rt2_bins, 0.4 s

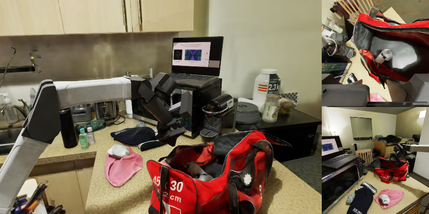R 559 -68 219, 61 -19 -77, -70 -57 -42, 74. Camera 115 -529 561, 61 72 -34, 75 -65 -4

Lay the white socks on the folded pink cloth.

0 138 94 119 146 124 107 0
